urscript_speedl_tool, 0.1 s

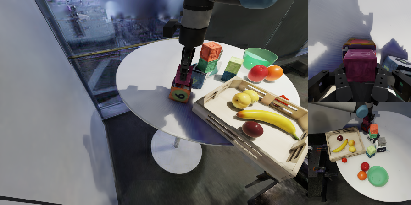R 112 257 395, 0 100 0, 32 0 95, 46. Camera 378, 0 73 68, 100 1 0

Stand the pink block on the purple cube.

speedl(in_tool([-0.002, 0.000, -0.095, -0.01, 0.02, 0.01]), a=5)
rq_move(28)
